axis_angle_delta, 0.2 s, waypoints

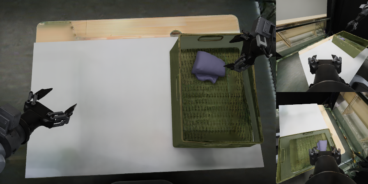R 531 -286 183, 27 35 -90, 94 -31 17, 80. L 394 215 232, 63 -43 -64, -57 -82 0, 86. Camera 117 15 1088, 32 -1 -95, -4 -100 0

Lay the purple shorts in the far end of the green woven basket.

right position: -0.5 -0.4 4.0; rotation: 0.12 -0.97 0.20 0.8; gripper: 8.1
left position: 0.0 0.0 0.0; gripper: 8.6
